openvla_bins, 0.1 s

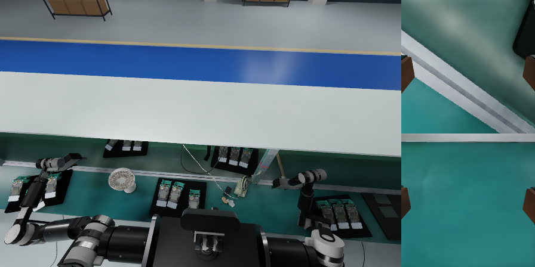R 515 357 1122, -1 46 89, 100 8 -3, 74. L -860 201 1221, 2 12 99, 81 -58 6, 74. Camera 1195, 1 -63 -78

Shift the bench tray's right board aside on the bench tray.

128 128 128 128 128 128 255 128 126 125 136 127 132 255
